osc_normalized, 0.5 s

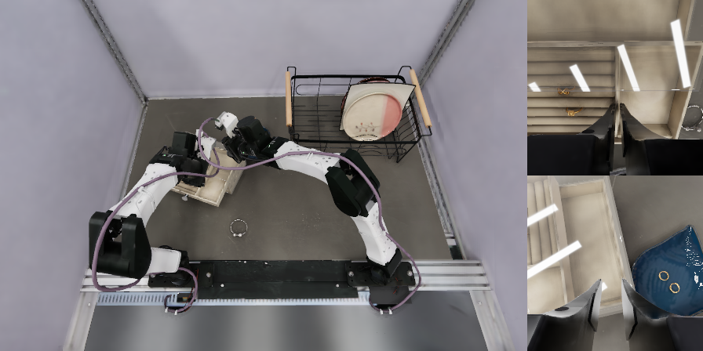R 393 158 123, 48 71 -51, 83 -56 1, 26. L 288 251 101, 44 -17 -88, -36 -93 0, 7. Camera -160 18 946, 48 3 -88, 0 -100 -3

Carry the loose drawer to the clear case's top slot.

[0.000, 0.000, 0.000, 0.000, 0.000, 0.000, 0.40, 0.001, -0.002, 0.000, 0.003, 0.002, 0.003, 0.93]
